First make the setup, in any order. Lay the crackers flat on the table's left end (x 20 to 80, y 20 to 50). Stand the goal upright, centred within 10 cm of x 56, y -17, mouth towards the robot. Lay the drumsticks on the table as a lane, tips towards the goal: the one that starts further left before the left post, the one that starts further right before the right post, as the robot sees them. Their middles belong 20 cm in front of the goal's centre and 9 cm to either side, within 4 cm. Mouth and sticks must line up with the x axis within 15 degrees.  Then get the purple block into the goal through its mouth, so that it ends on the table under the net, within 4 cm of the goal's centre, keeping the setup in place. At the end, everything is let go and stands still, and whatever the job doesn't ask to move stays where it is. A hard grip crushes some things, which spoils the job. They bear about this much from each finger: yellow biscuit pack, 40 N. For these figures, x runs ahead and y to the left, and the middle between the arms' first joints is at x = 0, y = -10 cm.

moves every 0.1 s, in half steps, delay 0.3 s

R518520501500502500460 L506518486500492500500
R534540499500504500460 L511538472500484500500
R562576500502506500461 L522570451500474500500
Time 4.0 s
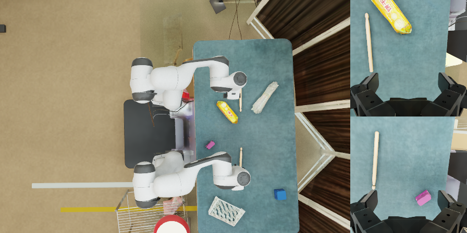C588 R589926187499600497400499492083e476837181 L583927310498600501400498497085e469838306

R578590498502508500470 L528584441500466498500
R586596501502508500480 L530590435500464498500
R586592501502508500489 L530590433500464498500
R582588501502508498500 L532588435500464498500
R580588499502508500500 L532590435500464498500
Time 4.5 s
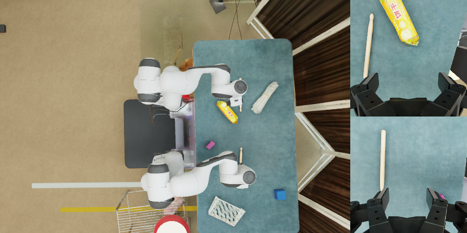C588 R603945187499600499400499497044e494833182 L588944298499600500404499473085e480835304

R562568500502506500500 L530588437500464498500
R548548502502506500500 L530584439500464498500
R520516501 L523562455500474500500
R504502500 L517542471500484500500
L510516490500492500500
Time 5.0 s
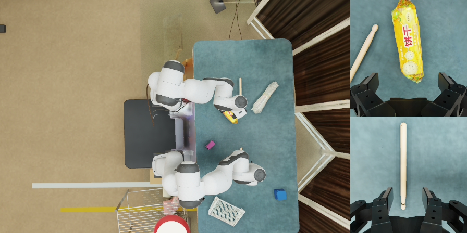C588 R621965187499600500400499504043e524833183 L596969279500600500420500440085e504832301

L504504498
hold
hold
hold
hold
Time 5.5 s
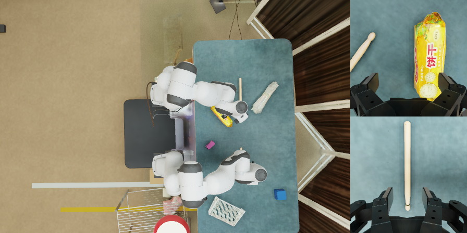C588 R622965187499600500400499504043e526834183 L598973277500600500423500436085e514833301

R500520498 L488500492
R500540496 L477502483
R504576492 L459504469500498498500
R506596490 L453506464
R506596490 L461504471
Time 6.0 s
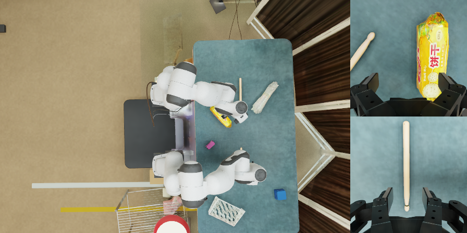C588 R621968186499600500400499504043e530835183 L595973275499600500423499436085e512832300

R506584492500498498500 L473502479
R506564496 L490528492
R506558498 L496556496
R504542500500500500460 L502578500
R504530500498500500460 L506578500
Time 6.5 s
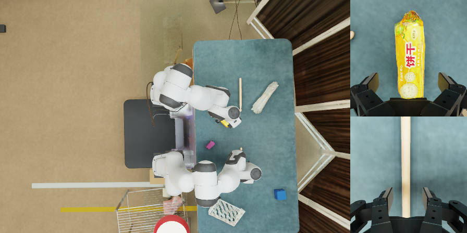C588 R621990184499600501400499504043e545841183 L587975269500600500423500436085e511833299

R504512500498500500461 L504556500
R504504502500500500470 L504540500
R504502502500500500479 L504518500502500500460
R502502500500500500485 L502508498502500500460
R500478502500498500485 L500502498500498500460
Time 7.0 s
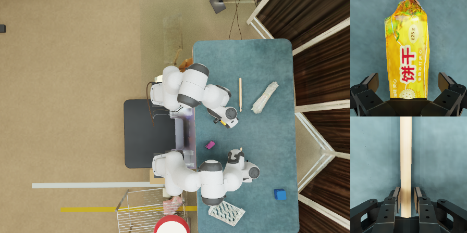C588 R622997184499600500400499504015e550845183 L587992269500600500423500436085e528836300

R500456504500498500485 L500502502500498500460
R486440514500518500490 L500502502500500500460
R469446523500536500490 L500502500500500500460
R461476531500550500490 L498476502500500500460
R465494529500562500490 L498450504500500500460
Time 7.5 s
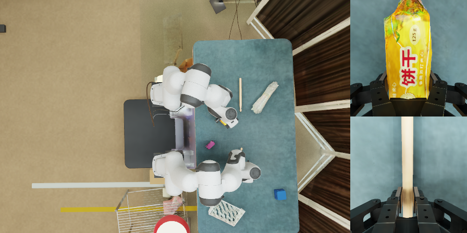C588 R622989185499600500400499509015e546842183 L587992269500600501424500435049e528836300

R471504523500564500490 L495434546500488500460
R471504525498564498490 L489440586500476500490
R469502527498564500490 L486476620500468500490
R469504527500564500490 L490498622500462500490
R471504523500564498490 L490510620500460500490
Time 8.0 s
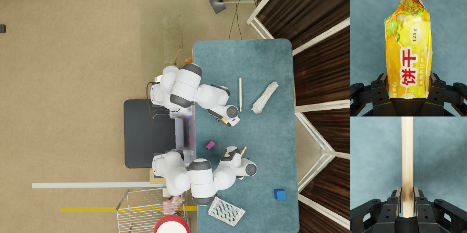C588 R613986192499600501421499561015e537838186 L586982278500600501430500428049e517833300

R469504523500564498490 L492506622500462498490
R467506527498562500490 L490502622500462498490
R473504527498562500490 L490502622500462498490
R481502517500546498490 L492504620500462500490
R486500512500528498490 L492506618500462500490
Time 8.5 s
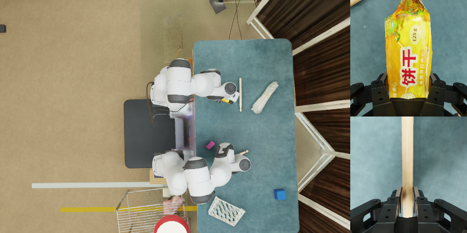C588 R604988198500600501472499596015e534837188 L583983311500600500462500408049e511832305

R492500504500514500490 L497504588500472500490
L500502562502482500490
L501500522502492500490
L502498506
hold
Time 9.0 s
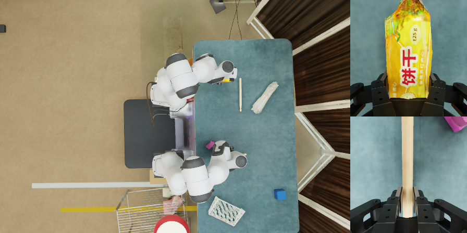C588 R601988201500600500496500600015e532836189 L581984338500600500491500400049e514832311

hold
hold
hold
hold
hold
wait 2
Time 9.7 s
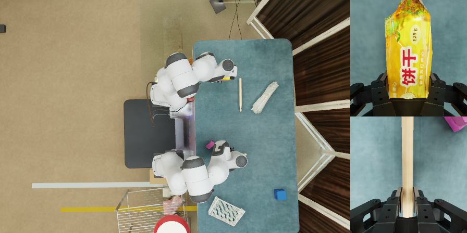C588 R601988201500600500496500600015e533837189 L581984338500600501492501400049e515833312

R502514500 L502514500
R502528500 L502530500
R502536500 L502538500
R502532502 L502532502
R502522502 L502520504
R502518500 L502516504
R502512500500500498528 L502512504500500498536
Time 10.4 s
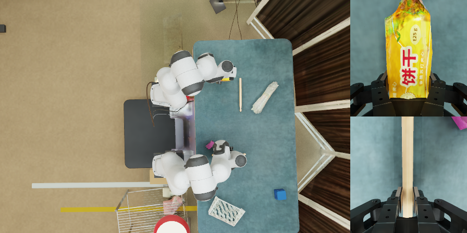C588 R601994201500600500496500600015e538839191 L581990338500600500492500400049e521834315

R502506502500500498528 L502506504500500498536
R500498502500500500528 L500500502500500500536
R498496500500500500519 L498498502498500502528
R500470498500500500510 L498474502498500502518
R500446500 L500452500500502500509
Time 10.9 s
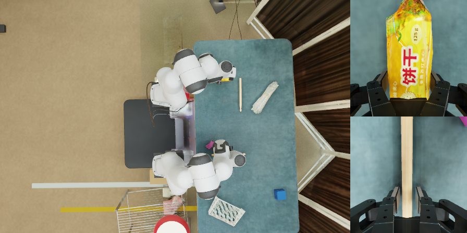C588 R601996201500600500496500600037e538839191 L581992338500600500492500400071e521834315

R492420490506482500500 L506420492500502500460
R487414478508464500500 L510404486500502500460
R481428461516438505500 L543440459500542500461
R481444459520416509500 L572484438500580502471
R481456457524402513500 L588524425498586502481
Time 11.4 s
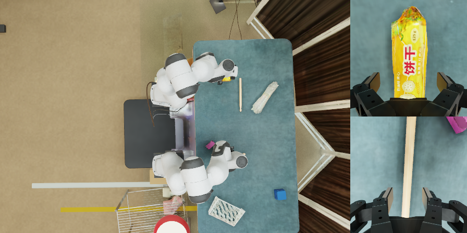C588 R601982199500600503482497598043e528835187 L583977337501600500491501400071e514832310

R482448449524392515500e469496475 L590520437498584500491
R478438447521388519500e473496477 L584512441500586500500
R478438443519386521500 L584516435500586502500
R480442441513390524500 L584520435500582502500
R482446445507396524500 L582518441500580500500
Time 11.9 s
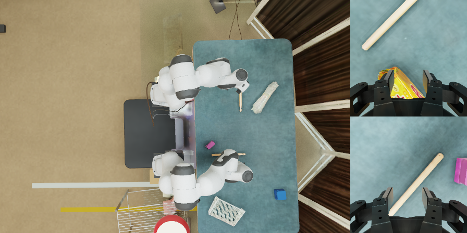C588 R596969188481598511416478549043e517832180 L606977317501600500416501445042e522834309

R486452452499408524500 L559512458500560500500
R483458455497410520500 L541508471500540502500
R483456453493410520500 L516504491500520502500
R483452453491410518500 L506502498
R483452453487410516500 L498504502
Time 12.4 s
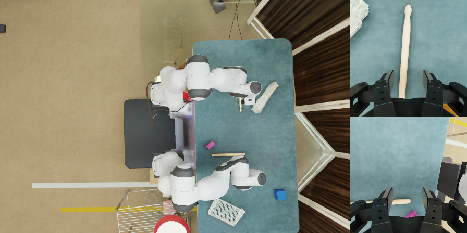C588 R591957175460591488414459469043e514832179 L621980305500600500400500498042e534838310

R481456453486410514500
R481458453482412511500
R481458455482414507500
R487468468486434504500
R489480476492454500500
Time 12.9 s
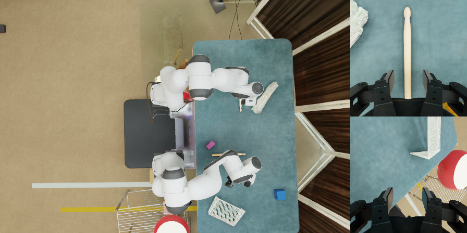C588 R588944163476581446472441424043e502832176 L621980305500600500400500500042e536839310

R496494488496478502500
hold
hold
hold
hold
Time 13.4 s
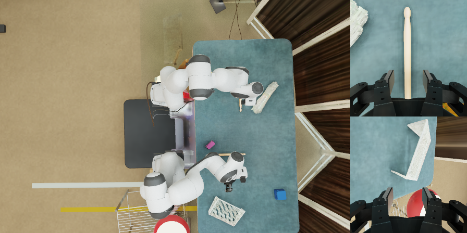C588 R586939157496576435501435424043e485835170 L622980305500600500400500500042e536839310

hold
hold
hold
hold
R513514484496510502500 L502526506
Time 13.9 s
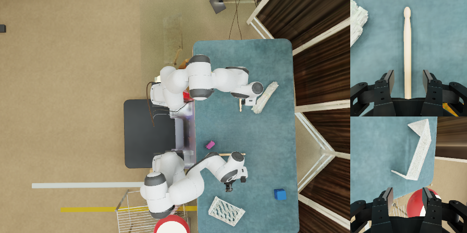C588 R586939157496576435502435424043e487834171 L622980305500600500400500500042e537839311

R525528469492520504500 L502552512
R550550446484534511500 L504574514
R566558434480542513500 L506574510
R572562428477546517500 L506552502502498498460
R570560430479546519500 L502538500502498500460
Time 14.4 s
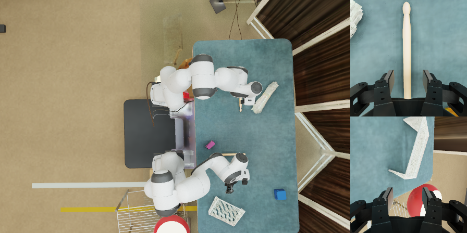C588 R590945151484572432493431428043e504835176 L621990306500600499400500500042e542842312

R564554434483546519500 L500514502502500500461
R564556434485546520500 L502502504502500500472
R552540450489534516500 L500500502502500500482
R539524467492522512500 L500500502502500500485
R516500491496510504500 L498474500500500500485
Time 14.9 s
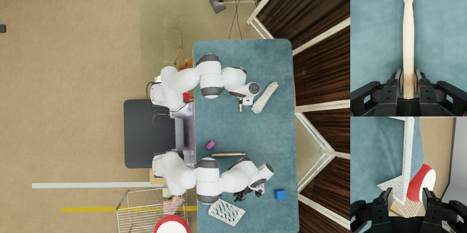C588 R606963132444554437480417448043e550845186 L622998307500600499400500499015e549847313

R504492498 L498450498500500500485
R498492500 L485434466500480500490
R498494500 L472440435500460502490
R500494500 L463474407500446502490
R500496500 L465496407500436500490
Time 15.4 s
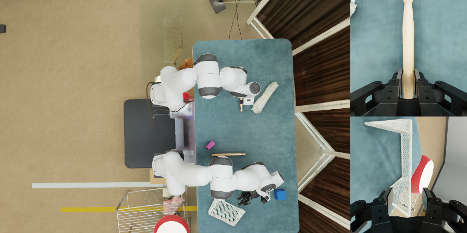C588 R611967128435548441479414453043e565857187 L622990305501600500400501492015e545844311

L465510413502432500490
L465508413502432500490
L467502411500432500490
L467502411500432498490
L465504413502432498490
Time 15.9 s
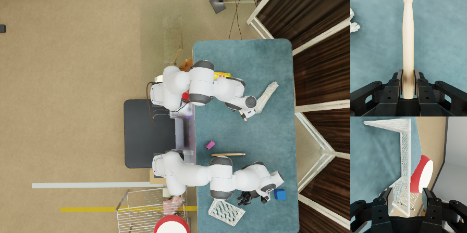C588 R611966128435548441479414453043e564856187 L611988278499600500427499432015e537840301

L467504411502434500490
L471504411500434500490
L471506415500436500490
L478504437502452500490
L485502456502468500490
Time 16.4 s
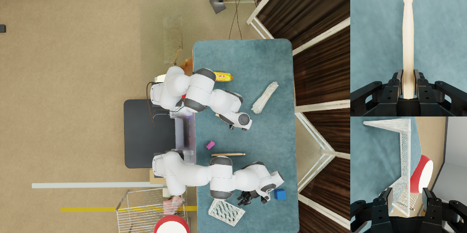C588 R611966128435548441479414453043e564856187 L603989256500600500477500403015e536840294

L498500486502484500490
hold
hold
hold
hold
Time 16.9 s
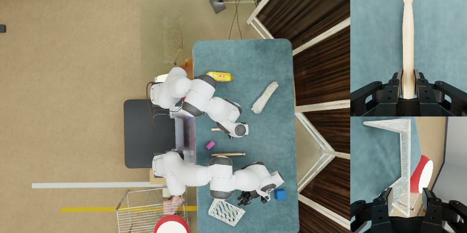C588 R611966128435548441479414453043e564856187 L600989246500600500503500400015e536842288

hold
L500514500
L500528500
L502536500
L502532500
L502520500
L502516498
L502510498498500498528
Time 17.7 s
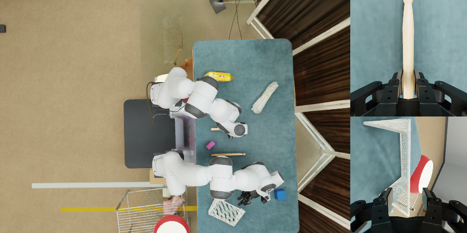C588 R611966128435548441479414453043e564856187 L600996247499600501503501400014e540844286

L502506500498500498528
L500500500500500500528
L500496500500500500518
L500474500500500500508
L498454500
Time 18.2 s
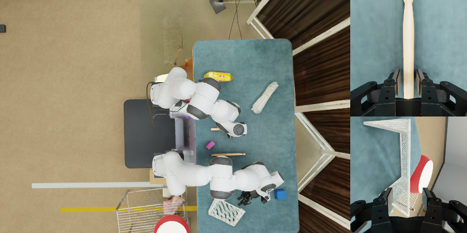C588 R611966128435548441479414453043e564856187 L600998246500600500503500400034e540844286

L480424497500512500540
L462412495500524500540
L430428492500552502540
L412448487500578502532
L406464485498580502522
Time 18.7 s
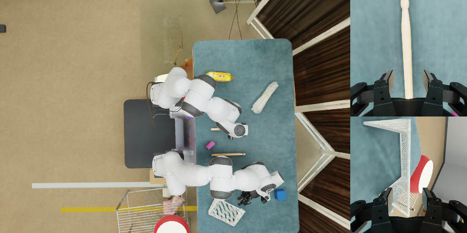C588 R611966128435548441479414453043e564856187 L595982245501600501487501401058e528838291

L412460487498576500513
L436468492500556500500
L454480495500538502500
L482494497500518502500
L496498500
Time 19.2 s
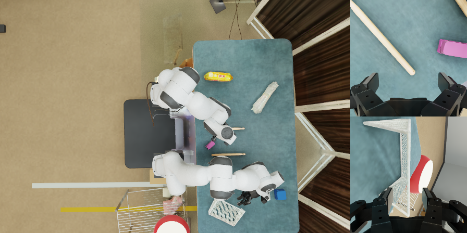C588 R611966128435548441479414453043e564856187 L575972242501600501432501427085e511833297

hold
hold
hold
hold
L500502502
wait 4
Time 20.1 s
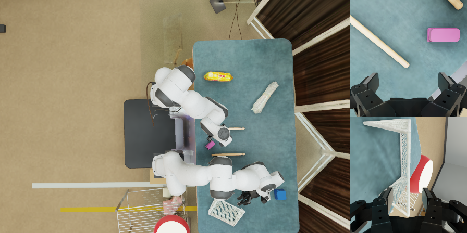C588 R611966128435548441479414453043e564856187 L573971241500600501426501433085e506832299

L500500500498502500500
hold
hold
hold
hold
hold
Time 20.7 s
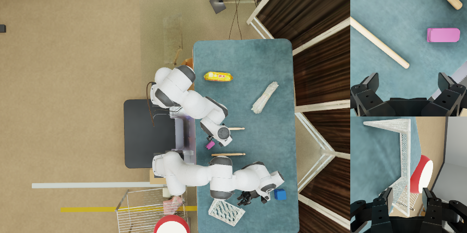C588 R611966128435548441479414453043e564856187 L573972242500600500426500433085e506832299

hold
L498498500
hold
hold
hold
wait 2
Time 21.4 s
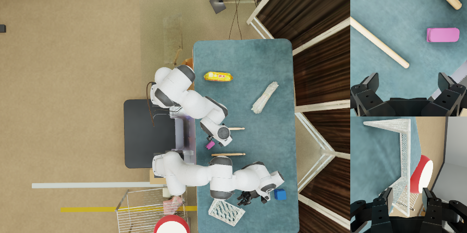C588 R611966128435548441479414453043e564856187 L573971242500600500426500433085e506832299

hold
L502500500
hold
hold
hold
hold
L500502498502500502500
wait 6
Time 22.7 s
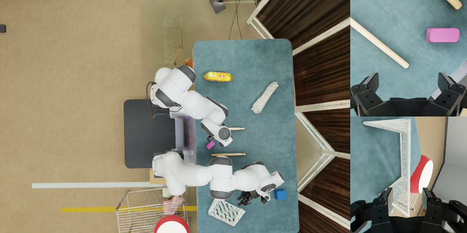C588 R611966128435548441479414453043e564856187 L573971241500600500426500433085e507832299

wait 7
L500498500
hold
hold
hold
hold
R485512484 L503492524
R467524467 L508484548
R453536455 L515470587
R453536457 L519464605
R467524471500498500460 L518462613498500500500
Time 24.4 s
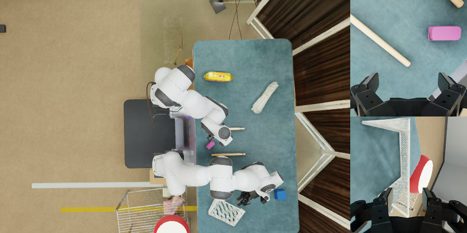C588 R608968125435548441479414453043e564856186 L574970246500600501426500433085e503832302

R477516479500498500460 L518464613
R490506492500500500461 L519464611
R496502498500500500470 L520462613
R500500500500500500479 L520462613
R500500502500500500489 L519464611
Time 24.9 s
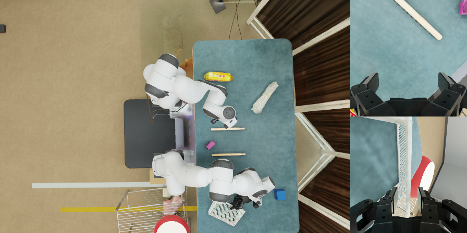C588 R600975117435547441480414453021e564856183 L579960275500600500426500433085e488833311

R500500500500500500495 L519464611
R500500500500500500495 L521462611
R500476502500500500495 L521462609
R500450504 L521464605
R511432532502486498495 L516474579
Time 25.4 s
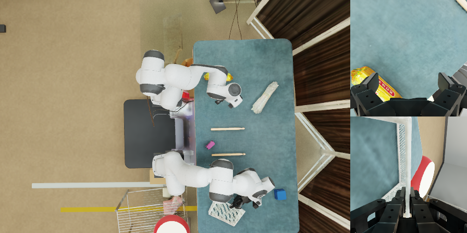C588 R600974117435547441480414453005e562854184 L585949308500600500426500433085e478835315

R518436559502474498495 L510482554
R521470587500460500495 L505494518
R525496587498454500495 L502498506
R529508583498450498495
R527502581500452498495
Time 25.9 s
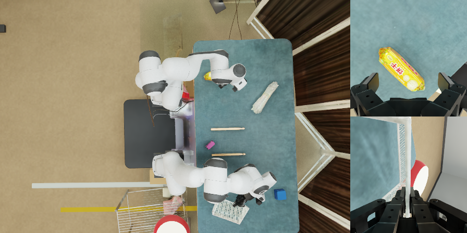C588 R604962129446548431488415449005e554848187 L588944324500600500426500433085e478835315

R529498583500452498495
R529500585500452500495
R527504585500452500495
R529502585500452498495
R529500585500452498495
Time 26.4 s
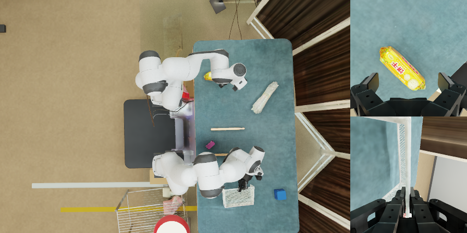C588 R613963152483548414512414450005e545843194 L588944324500600500426500433085e478835315

R529500585500452498495
R531500585500452498495
R531500585502452498495
R531502585502452500495
R529502585500450500495
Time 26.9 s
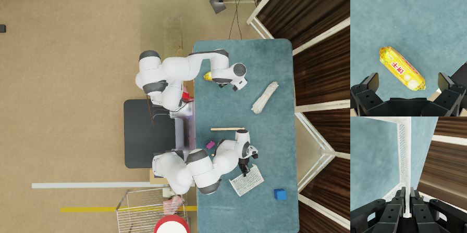C588 R621964176523548415533414461005e539840198 L588944323500600500426500433085e478835315

R531502585500450498495
R529502587502452498495
R531500587502452498495
R531500587500452500495
R529500585500452500495
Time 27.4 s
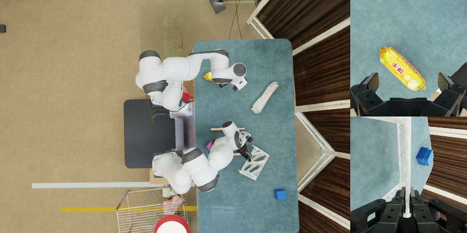C588 R630965200559548435547414479005e536839200 L588944323500600500426500433085e478835315

R529502583500454500495
R524502563502466498495
R519504545502476498495
R509502520500488500495
R504500506
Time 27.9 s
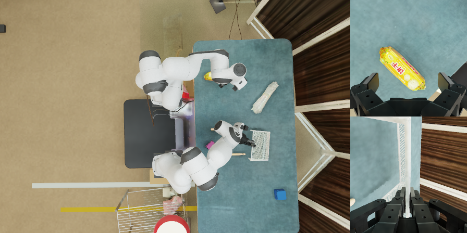C588 R637965222580548464552414500005e535839201 L588944323500600500426500433085e478835315

hold
hold
hold
R498514500
R498528500
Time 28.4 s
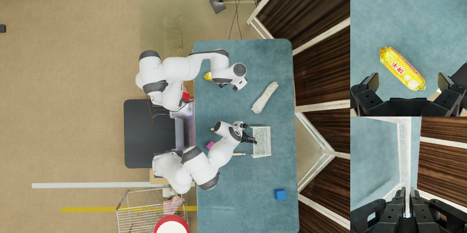C588 R638966224582548468552414503005e537840202 L588944323500600500426500433085e478835315

R500536502
R504528504
R504518502
R502516500
R500510500500500498540
R502504502500500498540
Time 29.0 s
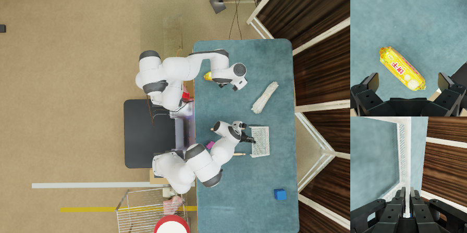C588 R638973224581549468552415502005e541843205 L588944323500600500426500433085e478835315

R502498502500500498540
R500496500502500500531
R478486499500500500522
R458474499500500500513
R424466498498506506519
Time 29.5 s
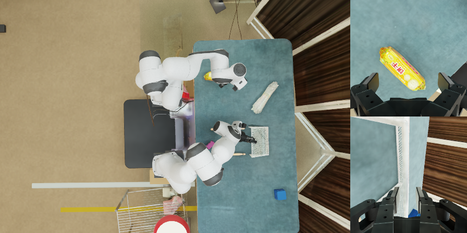C588 R638974224581548468552414502033e540842205 L588944323500600500426500433085e478835315

R406466499496512512514
R416488503493528526511
R452504502493524524500
R464518507491530532500
R472516499495524522500
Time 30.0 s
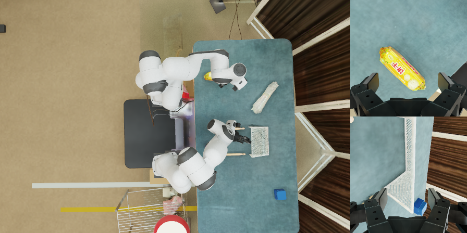C588 R620968224573555459560420498061e532838202 L588944323500600500426500433085e478835315

R452516510493532534500
R438522508493544546500
R426532512494554558500
R431528520496552554500
R428528512498552554500
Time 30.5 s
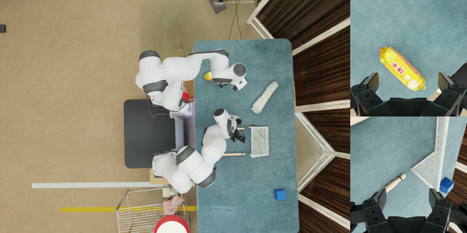C588 R608973225537570438579442481061e533840205 L588944323500600500426500433085e478835315

R430528512502552554500
R433524516504550552500
R436524514506548550500
R452518512505534538500
R468512507505524526500
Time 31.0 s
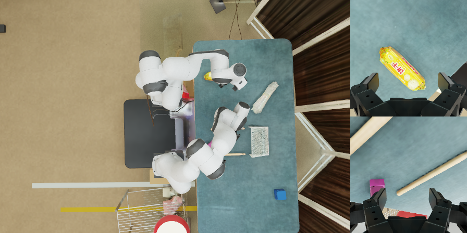C588 R589980229468571438579483441061e546848212 L588944323500600500426500433085e478835315

R484502505502510510500
R494498502
hold
hold
hold
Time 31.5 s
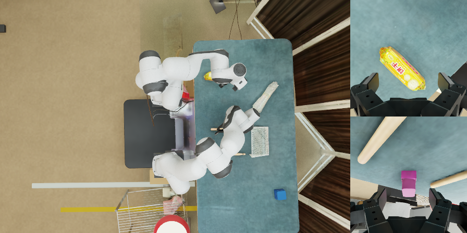C588 R582983230443564449568501426061e554855212 L588944323500600500426500433085e478835315

hold
hold
hold
hold
hold
